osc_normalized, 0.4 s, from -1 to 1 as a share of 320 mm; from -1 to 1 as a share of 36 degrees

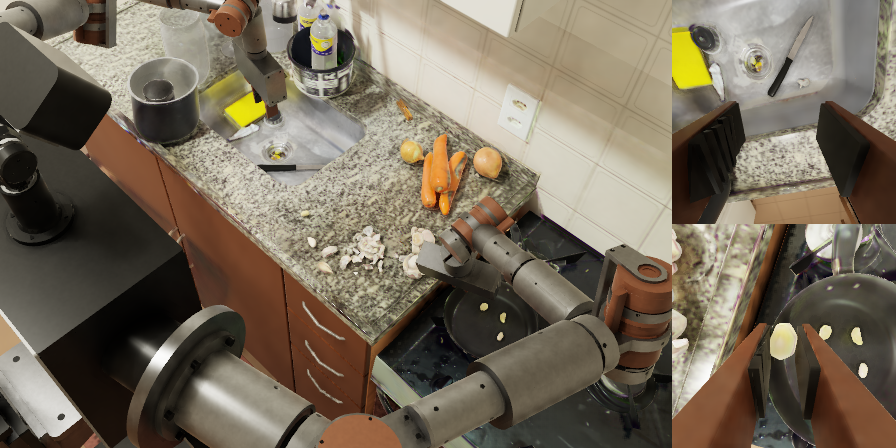R 524 -237 173, 40 9 -91, 31 -95 5, 14. L 541 342 235, 6 -1 -100, -22 -98 0, 46. Camera -138 -552 1285, 42 42 -80, 71 -71 0

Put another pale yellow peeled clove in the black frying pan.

[-0.110, -0.199, -0.035, 0.049, 0.104, -0.226, 0.78, 0.000, 0.000, 0.000, 0.000, 0.000, 0.000, -0.28]
